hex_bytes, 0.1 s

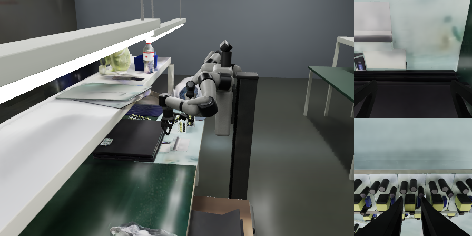R 94 795 2120, 0 100 -2, -7 -2 -100, 21. L -47 696 1699, 3 100 3, -15 4 -99, 89. Camera 855, 0 34 94, 100 0 0

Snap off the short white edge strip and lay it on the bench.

7799397C5730803810FFF7F07E37CC887804807117
